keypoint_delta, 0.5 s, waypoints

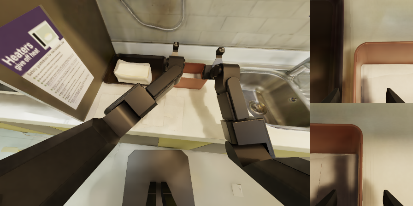R 293 396 419, 8 71 70, 99 -1 -10, 44. L 99 399 466, 8 73 68, 99 0 -12, 44. Base. Camera 493, 0 87 50, 100 0 0

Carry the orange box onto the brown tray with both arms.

R501504500495502499504502498 L499502501495501500504501499 B500500500
